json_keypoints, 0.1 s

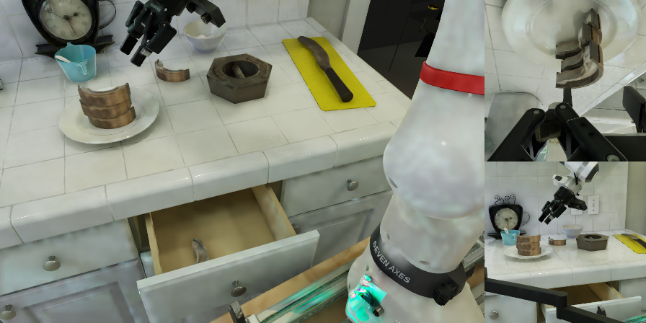R 569 213 362, -2 69 -72, -100 -5 -2, 55. Camera -130 374 714, 62 -38 -69, -51 -86 1
{"arm": {"points": [571.3, 129.5, 448.1, 606.2, 214.7, 362.6, 531.5, 210.8, 360.9]}}

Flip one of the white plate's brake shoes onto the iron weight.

{"arm": {"points": [579.0, 138.5, 443.4, 609.7, 224.9, 357.3, 535.0, 218.9, 357.3]}}
